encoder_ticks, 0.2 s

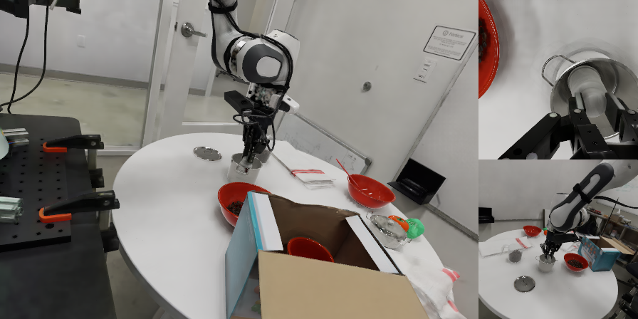R joints 14 45 -6 -107 5 151 15, 611 87 81, -2 -2 -100, 16 99 -2, 27. Camera 126 -512 429, 55 72 -43, 84 -48 26
2209,2561,1979,827,2101,3765,2220,27

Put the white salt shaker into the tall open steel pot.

2204,2566,1987,825,2107,3788,2216,4
